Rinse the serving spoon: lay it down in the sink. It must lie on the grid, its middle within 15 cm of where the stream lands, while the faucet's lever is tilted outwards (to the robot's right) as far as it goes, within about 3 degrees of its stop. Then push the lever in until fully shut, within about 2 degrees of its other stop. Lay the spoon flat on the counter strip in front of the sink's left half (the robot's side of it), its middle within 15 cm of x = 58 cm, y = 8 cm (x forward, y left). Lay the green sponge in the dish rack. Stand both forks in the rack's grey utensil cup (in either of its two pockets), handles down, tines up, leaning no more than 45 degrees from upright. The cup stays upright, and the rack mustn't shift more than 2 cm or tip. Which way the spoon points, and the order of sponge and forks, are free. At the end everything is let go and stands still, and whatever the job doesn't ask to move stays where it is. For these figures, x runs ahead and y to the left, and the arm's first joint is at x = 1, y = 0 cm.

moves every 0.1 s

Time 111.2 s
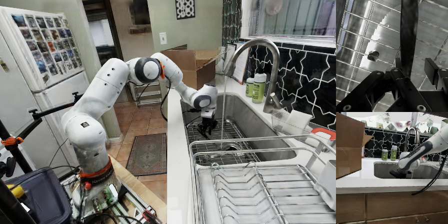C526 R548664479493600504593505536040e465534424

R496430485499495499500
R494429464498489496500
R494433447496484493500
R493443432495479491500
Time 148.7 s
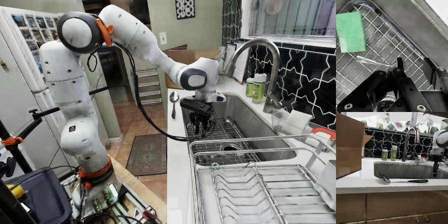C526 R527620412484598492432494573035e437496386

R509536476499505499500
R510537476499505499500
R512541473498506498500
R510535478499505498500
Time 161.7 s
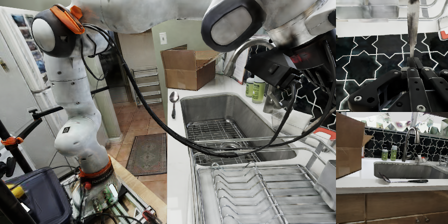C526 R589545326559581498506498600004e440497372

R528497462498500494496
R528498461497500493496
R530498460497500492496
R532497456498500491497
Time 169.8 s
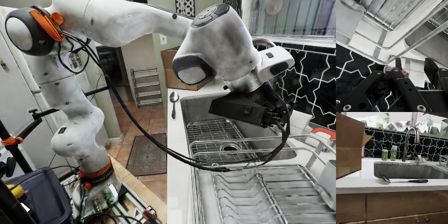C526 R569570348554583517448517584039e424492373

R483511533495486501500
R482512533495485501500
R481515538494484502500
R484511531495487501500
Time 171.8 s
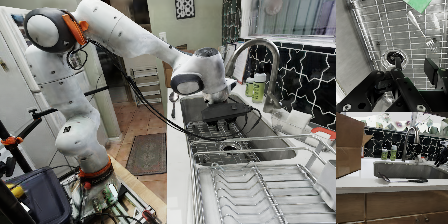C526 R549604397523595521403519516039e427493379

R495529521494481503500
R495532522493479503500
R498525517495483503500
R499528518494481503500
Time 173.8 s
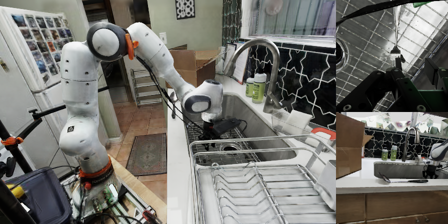C526 R539642416497600502415498448039e452503390

R510510507500496498500
R510510507500496498500
R510507506501497498500
R511505505501497498500
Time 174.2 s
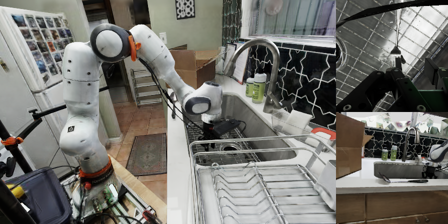C526 R539645416497600501416498446039e454504390

R511502504
R511501504
R510501504
R510501504
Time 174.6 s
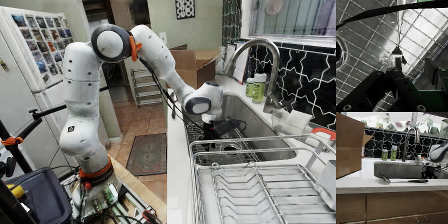C526 R540645417497600502417499445039e454505391

R508501503
R505502502
R503501501
hold
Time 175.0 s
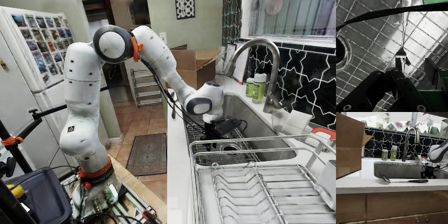C526 R542645418498600502417500444039e455505391

hold
hold
hold
hold
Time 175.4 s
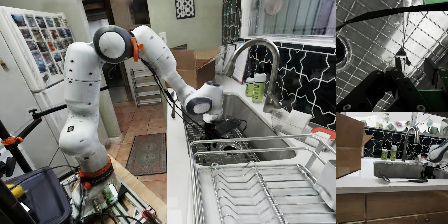C526 R542645417498600502417500444039e455505391

hold
hold
hold
R501512500500502500490
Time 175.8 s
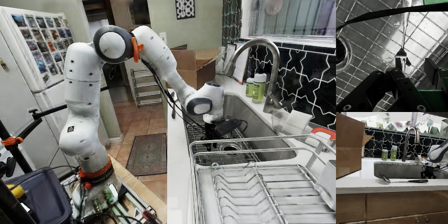C526 R542645417498600502417500444039e455505391

R503525499499503500490
R505539499499505499493
R506549498498506499500
R506542498498505500500
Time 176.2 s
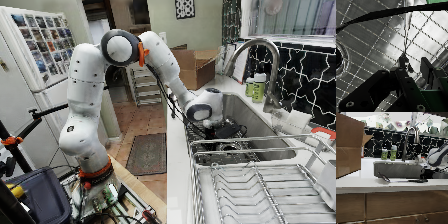C526 R542655417499600502416500446029e460509392

R507538499498505500500
R508534500498505499500
R508529500498504499500
R506527500498503499500
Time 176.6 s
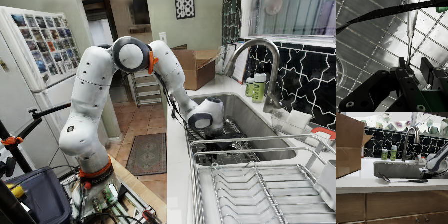C526 R543663417499600501415500448029e466514394

R505521500498503499500
R504516500498502499500
R503510500
R503505500
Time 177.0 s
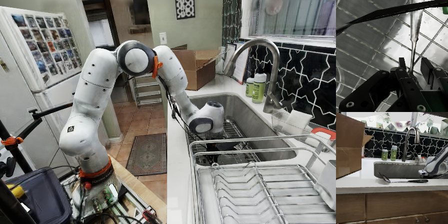C526 R544669417499600501415500448029e469518395

R503502500498502500471
R502501500498502500471
R502501500498502500474
R501502500498502500484
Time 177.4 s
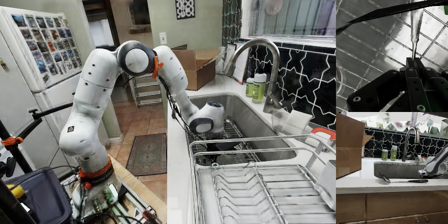C526 R544669417500600501414500449006e469518395

R500502500498502500493
R500502500499501500495
R499502499499500500495
R499502499499500500495
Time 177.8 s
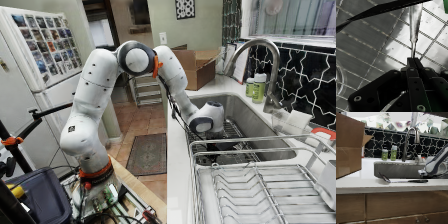C526 R544669417500600500414500450004e469518396

R499502499
R499502499
R499502499
R499502499
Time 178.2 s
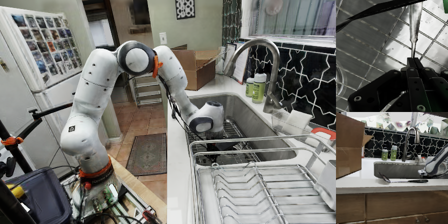C526 R544669417500600500413500450004e469518396

R500485498501500500495
R501468497501501500496
R505445495504505499496
R507423493506508497496
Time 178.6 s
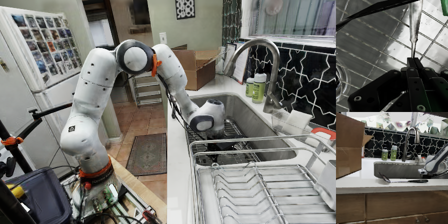C526 R546664416501600500412501452004e467516395

R509408491509512495496
R502425493508510497496
R498426492510512496496
R498428491512515495496
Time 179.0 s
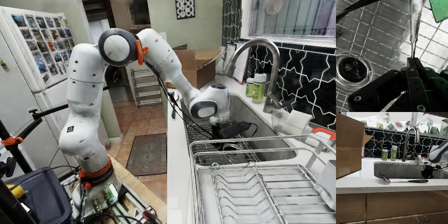C526 R553644413507600506408509462004e458507390

R502424490515519494496
R504420488517521493496
R505419486517522492496
R505421485517522492496
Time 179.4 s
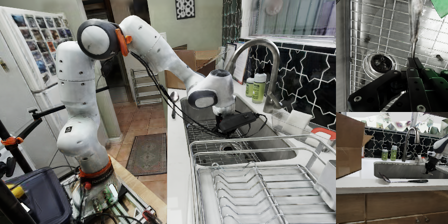C526 R559624409518597517403520485004e448501385

R505424485517521492496
R506427483517521492496
R507429481517521491496
R509430477517522491496
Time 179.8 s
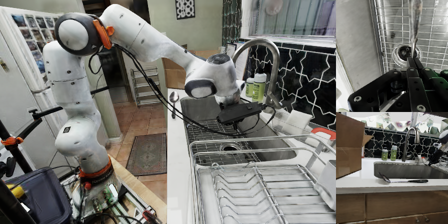C526 R566605403531592525405529510004e439496381

R511430474517522491496
R513430471516522490496
R517430469516522490496
R520430466516522489496
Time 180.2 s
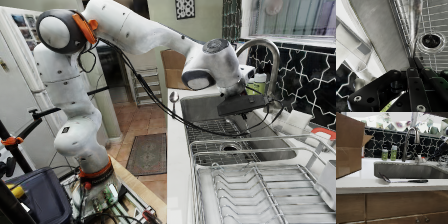C526 R572587394544585530413533536004e433494379

R522431463516522489496
R523433459516522489496
R524434456516522489496
R525437454516522489496
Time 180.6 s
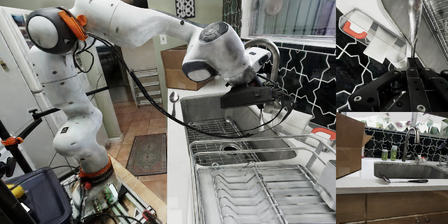C526 R580570380558576529427534559004e430493377

R526439453516522488496
R517455468512516491496
R509471483508509494496
R503483495504504496496
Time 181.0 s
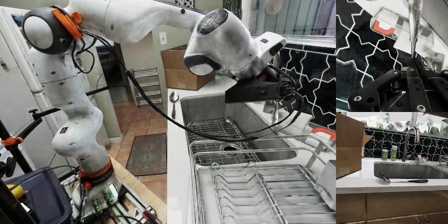C526 R585560370567569527439531573004e430493376

R501488501503502497496
R501489501502501497496
R501489501502501497496
R500490501501501497496
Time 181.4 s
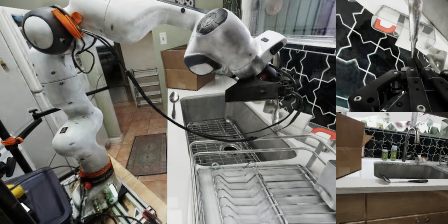C526 R586558370568568527441530575004e430493376

R499493501
R497496500
R496497500
R496499499
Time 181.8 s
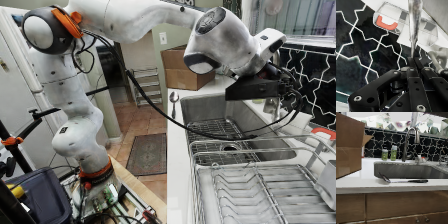C526 R586557370570566527442531575004e429493376

R496500499
R497502500
R497503501
R497503501
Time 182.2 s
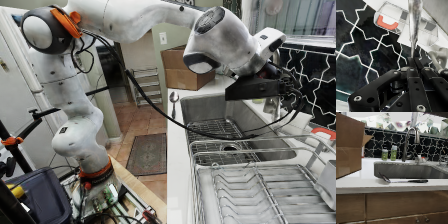C526 R586557370570566527441531575004e429493376

R497502501
R498501501
hold
hold
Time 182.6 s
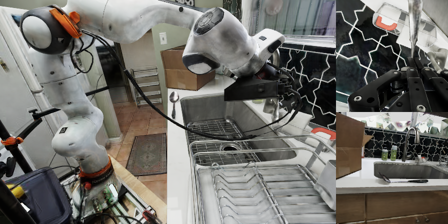C526 R585557370570567527441531575004e428493376

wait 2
R506494487503504498496
R511489474505508497496
R513486468506509496496
R518483461506511495496
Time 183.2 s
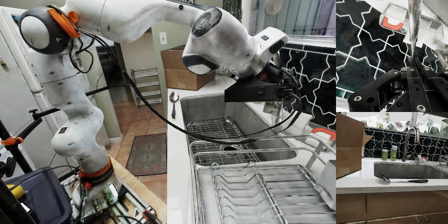C526 R586555365573563526447529580004e428493375

R522481459507512495496
R526481456507513495496
R529483454508514495496
R532485453508514495496
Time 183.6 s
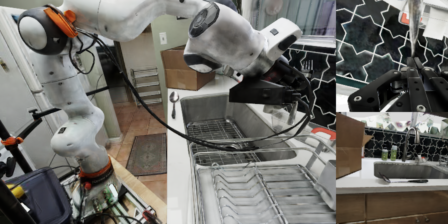C526 R589549353579557521459525588004e430494374

R534487452509515495496
R535488452509515495496
R535490451509516495496
R534491453509516495496
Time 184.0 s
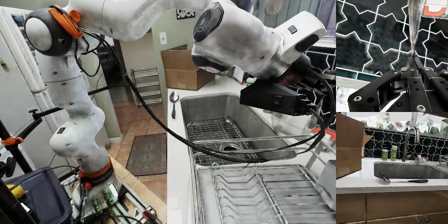C526 R594545339585551514473519594004e435495373

R534496452510516494496
R533500451511517494496
R530503456509515495496
R528512456508515495496
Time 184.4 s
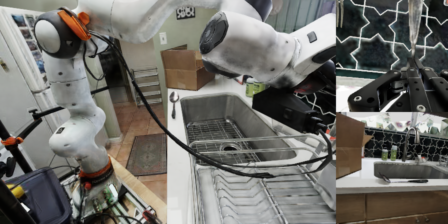C526 R599545327589545506489509599004e441497371

R526518457508515495496
R524520461506513495496
R519529469504510496496
R514536476502508497496
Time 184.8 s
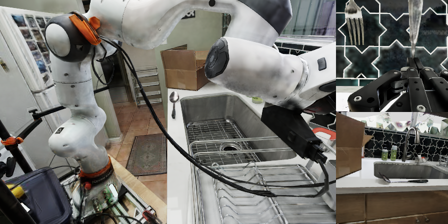C526 R602550318591542499501501600004e447500370

R511533483501506498496
R508534489500504499496
R506534493
R503537495
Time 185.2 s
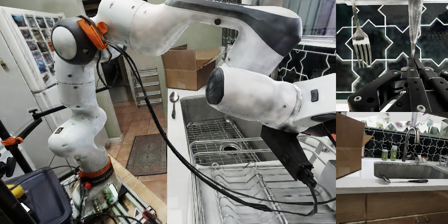C526 R601562314592540495506498600004e451502369

R500541497
R499540498
R499536499
R500529499
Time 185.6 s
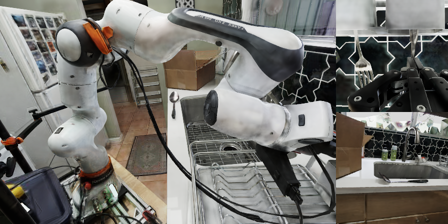C526 R599574314591541494507499600004e453503368

R501523498
R503514498
R504508497
R505503497499498499535
